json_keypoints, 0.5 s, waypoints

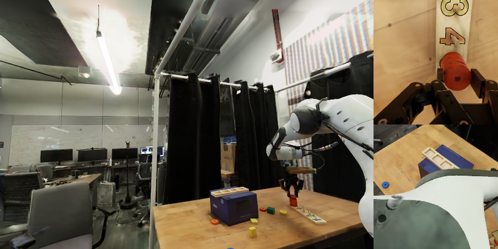R 547 -428 71, 0 0 -100, 45 89 0, 36. Camera -67 520 395, 90 -41 14, -41 -91 -4
{"arm": {"points": [546.2, -427.9, 190.9, 534.1, -453.3, 70.9, 559.4, -403.2, 70.9]}}

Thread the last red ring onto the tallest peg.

{"arm": {"points": [546.4, -428.2, 183.8, 542.2, -437.3, 63.8, 551.2, -419.4, 63.8]}}
